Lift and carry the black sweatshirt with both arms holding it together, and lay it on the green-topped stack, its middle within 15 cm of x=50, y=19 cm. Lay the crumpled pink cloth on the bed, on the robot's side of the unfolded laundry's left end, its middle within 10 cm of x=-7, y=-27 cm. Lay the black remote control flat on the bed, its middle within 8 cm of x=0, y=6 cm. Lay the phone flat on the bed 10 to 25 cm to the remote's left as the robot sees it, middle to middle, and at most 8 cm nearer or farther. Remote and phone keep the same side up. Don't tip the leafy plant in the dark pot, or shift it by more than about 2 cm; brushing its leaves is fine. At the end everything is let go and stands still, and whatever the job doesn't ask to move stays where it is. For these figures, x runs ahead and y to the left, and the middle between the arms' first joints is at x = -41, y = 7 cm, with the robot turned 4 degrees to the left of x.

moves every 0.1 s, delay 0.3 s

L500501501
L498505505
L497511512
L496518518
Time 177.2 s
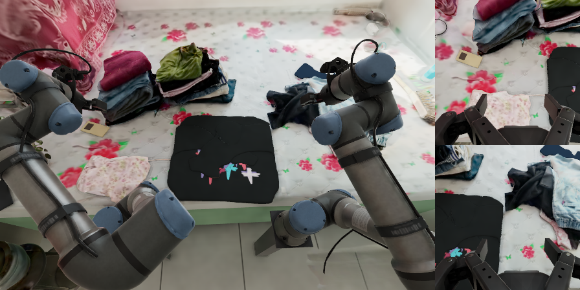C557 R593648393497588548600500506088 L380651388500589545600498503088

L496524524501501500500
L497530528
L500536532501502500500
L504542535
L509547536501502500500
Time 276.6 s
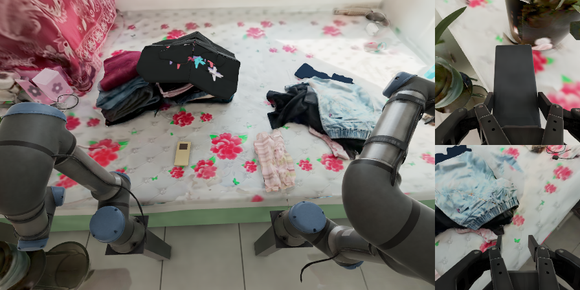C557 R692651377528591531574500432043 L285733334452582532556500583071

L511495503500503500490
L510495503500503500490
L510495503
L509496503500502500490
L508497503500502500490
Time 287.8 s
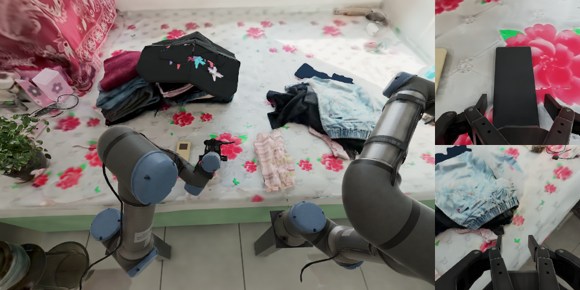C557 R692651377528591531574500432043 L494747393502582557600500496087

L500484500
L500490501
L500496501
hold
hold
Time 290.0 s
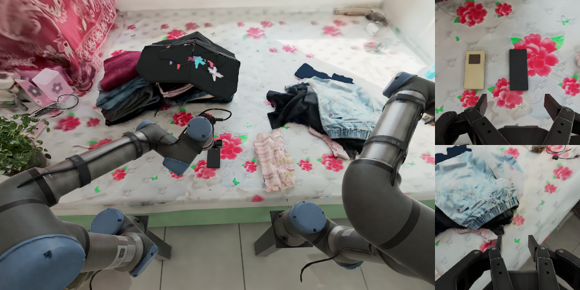C557 R692651377528591531574500432043 L486697376502593538600500496087

hold
hold
hold
hold
hold
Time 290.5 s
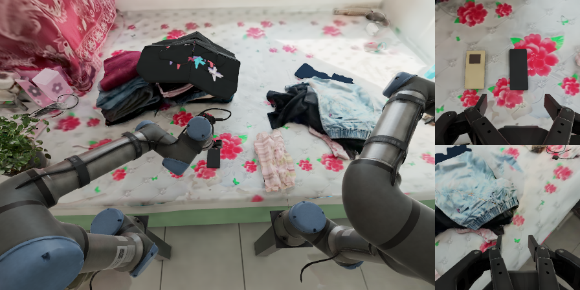C557 R692651377528591531574500432043 L486697376502593538600500496087

hold
hold
hold
hold
hold
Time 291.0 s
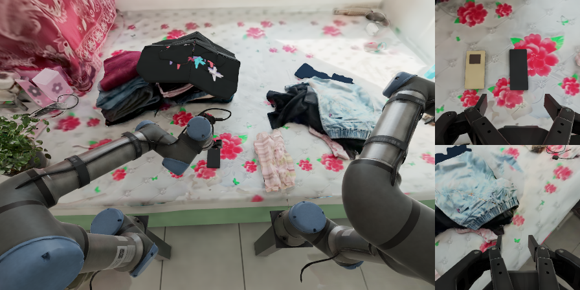C557 R692651377528591531574500432043 L486697376502593538600500496087

hold
hold
hold
hold
hold
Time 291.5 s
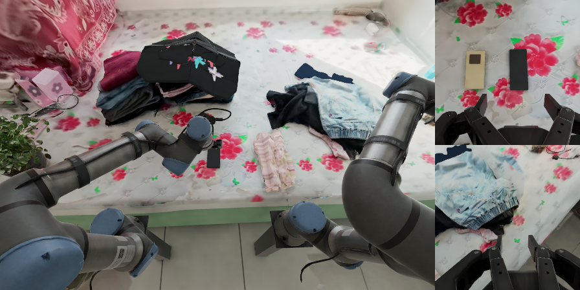C557 R692651377528591531574500432043 L486697376502593538600500496087

done
